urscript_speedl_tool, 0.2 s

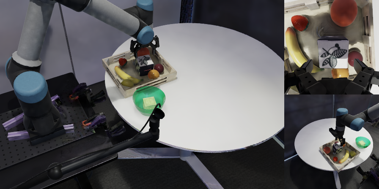R 8 976 1273, -1 100 0, 95 1 32, 85. Camera 1096, 0 70 71, 100 1 0

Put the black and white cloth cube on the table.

speedl(in_tool([0.000, 0.000, 0.000, 0.00, 0.00, 0.00]), a=5)
rq_move(0)
